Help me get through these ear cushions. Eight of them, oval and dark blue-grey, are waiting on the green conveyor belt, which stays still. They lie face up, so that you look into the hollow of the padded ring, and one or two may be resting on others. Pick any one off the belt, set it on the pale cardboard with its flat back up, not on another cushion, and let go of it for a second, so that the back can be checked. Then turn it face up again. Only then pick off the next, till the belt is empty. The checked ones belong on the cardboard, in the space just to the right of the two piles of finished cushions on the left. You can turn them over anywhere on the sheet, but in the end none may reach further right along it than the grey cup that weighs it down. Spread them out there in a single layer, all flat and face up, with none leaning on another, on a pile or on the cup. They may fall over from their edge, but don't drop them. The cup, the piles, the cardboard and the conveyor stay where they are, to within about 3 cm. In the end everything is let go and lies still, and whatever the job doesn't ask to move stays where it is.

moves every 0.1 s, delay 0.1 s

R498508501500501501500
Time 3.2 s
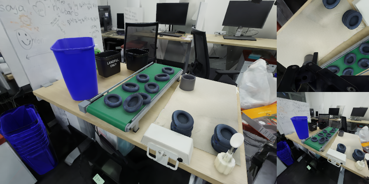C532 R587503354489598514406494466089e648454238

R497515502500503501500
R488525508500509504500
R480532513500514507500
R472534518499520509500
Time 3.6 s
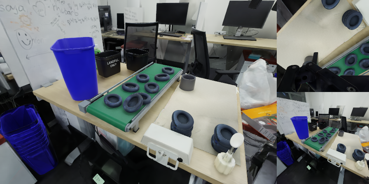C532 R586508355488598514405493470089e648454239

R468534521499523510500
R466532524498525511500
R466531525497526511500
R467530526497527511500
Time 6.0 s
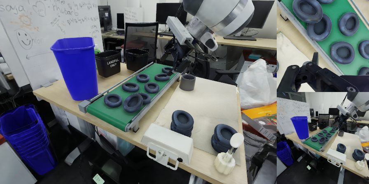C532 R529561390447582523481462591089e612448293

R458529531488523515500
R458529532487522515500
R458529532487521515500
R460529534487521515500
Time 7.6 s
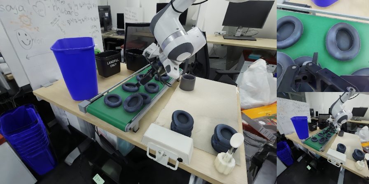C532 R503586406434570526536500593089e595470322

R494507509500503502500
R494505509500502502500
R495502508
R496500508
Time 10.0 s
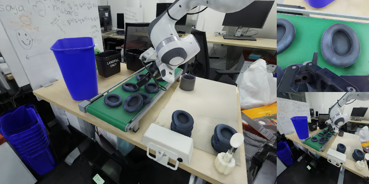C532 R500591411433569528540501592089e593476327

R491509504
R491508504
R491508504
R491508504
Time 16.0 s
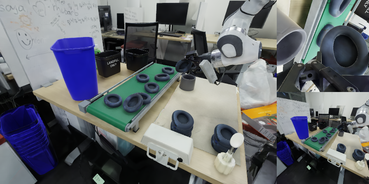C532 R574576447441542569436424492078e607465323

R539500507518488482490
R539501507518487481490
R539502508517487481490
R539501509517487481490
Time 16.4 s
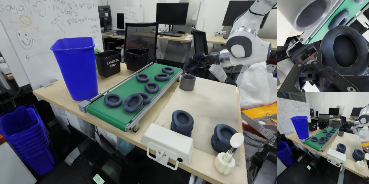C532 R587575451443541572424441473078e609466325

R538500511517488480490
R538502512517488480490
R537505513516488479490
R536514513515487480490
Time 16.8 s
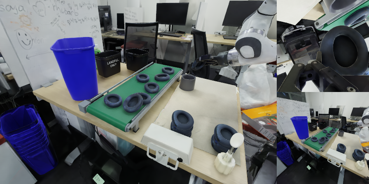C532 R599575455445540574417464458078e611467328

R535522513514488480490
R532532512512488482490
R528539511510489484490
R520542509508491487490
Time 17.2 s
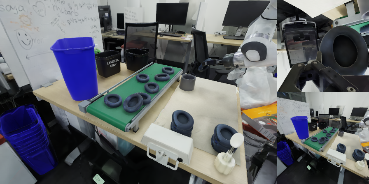C532 R611580458447540575416487447078e612472333

R514540508506492491490
R509533507505494494490
R505526506504496497490
R502520505503497498490
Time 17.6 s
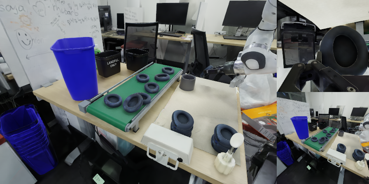C532 R615592460447542574419499442078e612480339

R500516503
R500512503
R500510502
R500508502
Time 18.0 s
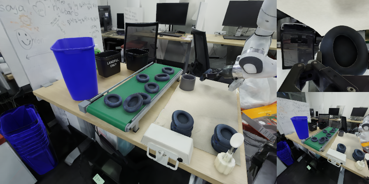C532 R616598460447542573419501441078e611484342

R499508502
R499508501
R499506501
R500503501
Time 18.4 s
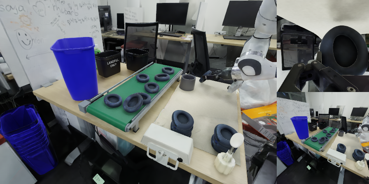C532 R616601461447543573419501441078e611486343

hold
R500499501
R499498501
hold
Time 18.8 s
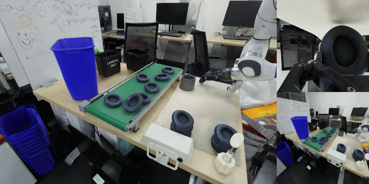C532 R616602461446542573420501441078e611487343

hold
hold
hold
hold
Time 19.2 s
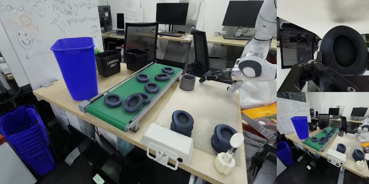C532 R616601461446540574420501440078e612487344

hold
hold
R500500499499500500514
R500500499499500500512
R500500499499500500512
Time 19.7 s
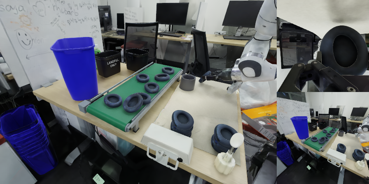C532 R616601461445540573420501440081e612487344

hold
R509496488496500497500
R517492477492500495500
R524490469489501493500
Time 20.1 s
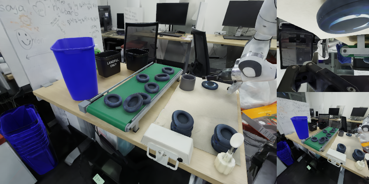C532 R616602460445542572421501439089e612487343

R525487465489502493500
R520486465490502494500
R511488471492502496500
R508492474492502497500
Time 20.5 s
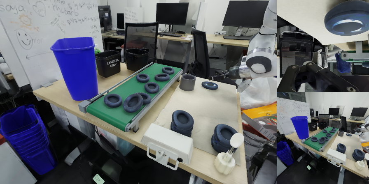C532 R624600454448551568421502438089e614482341

R507494476493502497500
R507496477493502497500
R507495479494502497500
R507495480494502497500
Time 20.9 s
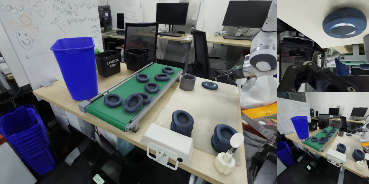C532 R626600450449555566421501438089e614479339

R506494481494502497500
R506494482495502497500
R506494482495502498500
R504494484496503498500
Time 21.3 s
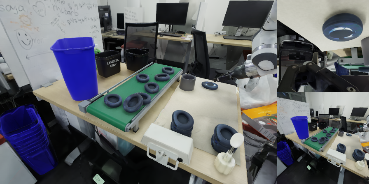C532 R628600447450559564422501438089e614478338

R502495487496503499500
R501495489497502499500
R500495490497502499500
R501495490497502500500
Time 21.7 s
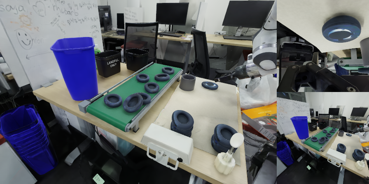C532 R629600446451560563421501438089e614477337

R501495490497502500500
R500494492
R499495494
R499497497
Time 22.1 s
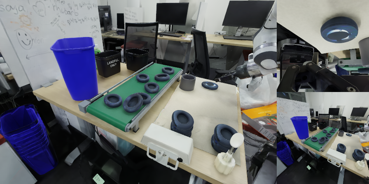C532 R629599444452561563421500439089e613475336

hold
hold
R501502501
R501502501
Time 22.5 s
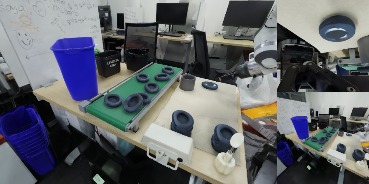C532 R629598443452562563420499440089e613474335

R501502502
R501502502
R501502502
R501502502
R501502502
R501502502
R501502502
R501502502
R501501502
R501501502
R500500502
R500500502
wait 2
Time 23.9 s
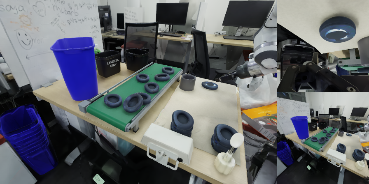C532 R629599443452562562420500440089e613475335

hold
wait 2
R501512502500495500500
R503525505500490499500
R504524505500491499500
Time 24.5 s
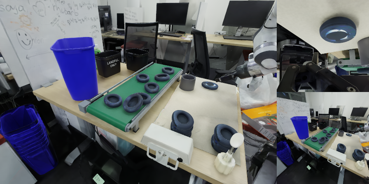C532 R629600444451562561422500438089e613476336

R502529507500489499500
R498529508501487500500
R495527510501486500500
R496520509502489500500
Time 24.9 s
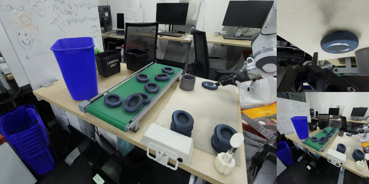C532 R630607445445563555429499430089e615483341

R495516509502492500500
R493512508502494500500
R492509508502496500500
R492508507502496500500
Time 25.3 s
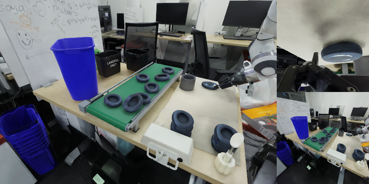C532 R629613446441563551434498425089e616489345

R494505506502497500500
R494504506502498500500
R493504506
R492504506
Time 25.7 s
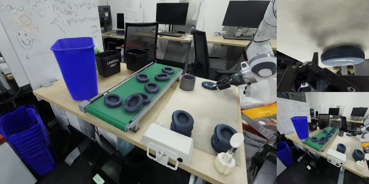C532 R628615448441563550435499424089e616491346

R494503506
R496501505
R498499505
R499498504
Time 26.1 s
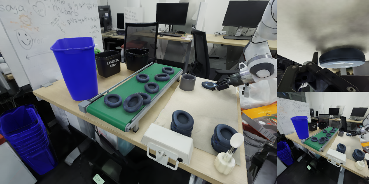C532 R626617448440563549436499423089e616492347

R499498504
R499498504
R499498503
R499498503
R500499502
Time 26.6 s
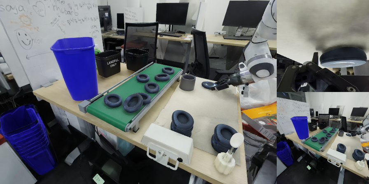C532 R626616449440563549436499423089e616492347

hold
hold
hold
hold
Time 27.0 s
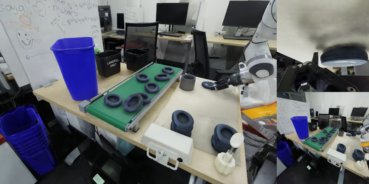C532 R626616449440562550436500423089e616492347

R500500499500500500466
R500500499500500500466
R500500499500500500469
R500500499500500500478
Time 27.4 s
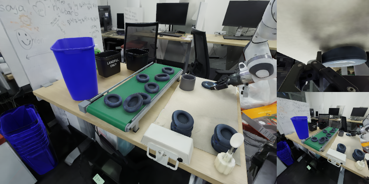C532 R626616449440562550436500423077e616492347

R500492499500500500479
R500484499500500500480
R496471495498501502480
R493459491495503503490
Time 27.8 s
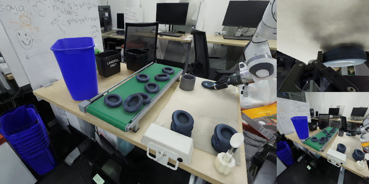C532 R626615450440561551436500423076e616491346

R487454481490506507490
R481454471485508510490
R475457464482510512490
R472461459479510513490
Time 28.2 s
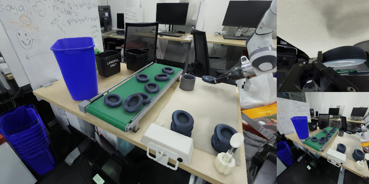C532 R623604449438560550432491427076e617484342

R471464457478511513490
R471465457477511514490
R471468458476512514490
R471470458476512514490
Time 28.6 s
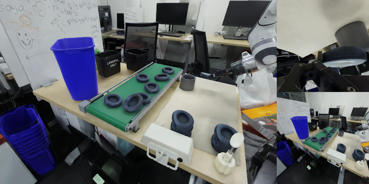C532 R614595441435560546428468439076e616474335

R472477459475511513490
R472482459475511513490
R472487461474511513490
R472491462473511513490
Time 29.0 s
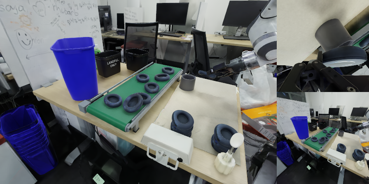C532 R606588433431560540428446456076e615467328

R471493463473510512490
R471494464473510512490
R471496465473509512490
R471498465472509512490
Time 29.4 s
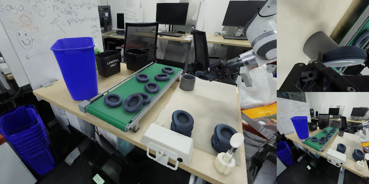C532 R598587425427560534432430479076e615464325

R471499466472509512490
R471500467472508512490
R471500467471508512490
R471500468471507511490
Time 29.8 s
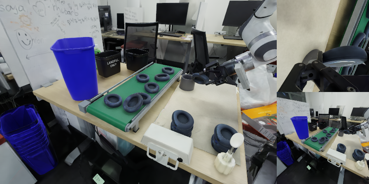C532 R590588419424559527439420503076e614463324

R471500468470507511490
R471501469470507510490
R472502470470506510490
R473503471469506509490
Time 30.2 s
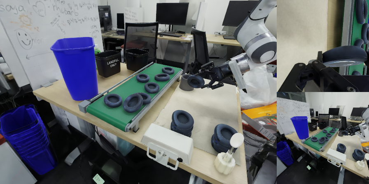C532 R581589413420556519449419528076e613463324

R474504472469505509490
R474506473468505508490
R474507474468504507490
R474508476468504506490
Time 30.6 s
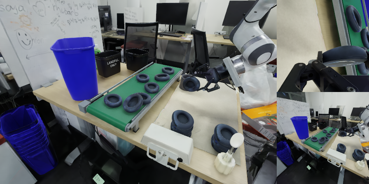C532 R573589407415553510460425552076e612464324

R474508479467503506490
R475507480467503506490
R475508481467502505490
R476508482467502505490
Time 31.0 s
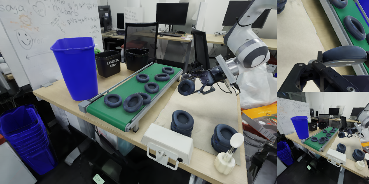C532 R565590402412548501468440573076e610466326

R476508482467501504490
R477508483466501504490
R478507484466500503490
R479506484466500503490
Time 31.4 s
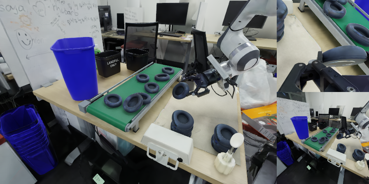C532 R557592398410542491473461588076e608470329

R479508485466499503490
R480509485466499503490
R487508488474498502490
R494513491481498501490
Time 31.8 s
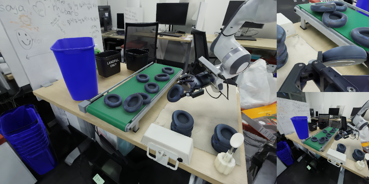C532 R550593395408535482476485596076e606475333

R499515492487497500490
R501515493489497500490
R501514493490497500490
R501512493491497500490
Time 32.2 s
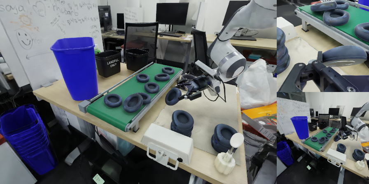C532 R548597394408533480476493597076e606479336

R501511494492497500490
R502510494492498500490
R502510494492498500490
R502508494493498500490
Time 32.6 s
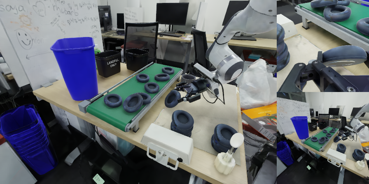C532 R548601394408533479476494597076e605481338

R502505494493498500490
R502502495493498500490
R502501495494498501490
R502500495494498501490
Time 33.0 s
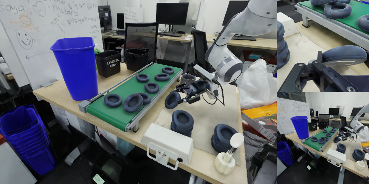C532 R548602394408533478475495597076e605483339

R502500494493498501490
R502501494494498500490
R502502496496498499490
R501501498
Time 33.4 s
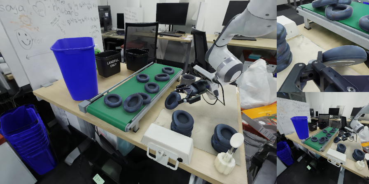C532 R548602393408531476475499597076e605484339

hold
hold
hold
hold
